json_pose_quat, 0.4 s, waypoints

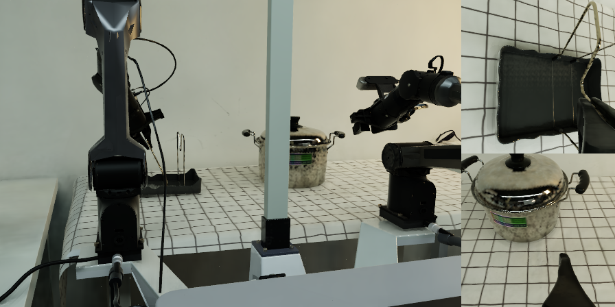R 174 -303 192, 86 -3 -51, -3 -100 0, 44. L 389 216 138, 49 -40 -78, -5 -90 43, 3. Camera -736 299 326, 95 -26 -19, -27 -96 1
{"right": {"position": [0.174, -0.303, 0.192], "rotation": [0.010, 0.868, -0.014, 0.497], "gripper": 0.044}, "left": {"position": [0.389, 0.216, 0.138], "rotation": [0.219, 0.943, 0.032, 0.250], "gripper": 0.003}}

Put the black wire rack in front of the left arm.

{"right": {"rotation": [0.009, 0.867, -0.015, 0.498]}, "left": {"position": [0.388, 0.216, 0.131], "rotation": [0.222, 0.943, 0.041, 0.243], "gripper": 0.000}}
